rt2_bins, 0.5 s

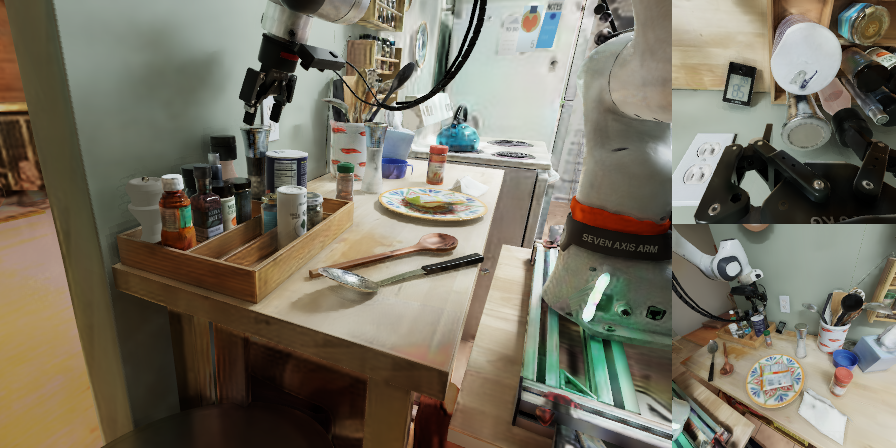R 626 5 205, 32 4 -95, -8 100 1, 88. Camera 109 649 293, 43 -83 -35, -88 -47 3

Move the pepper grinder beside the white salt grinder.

0 130 128 120 128 128 128 0
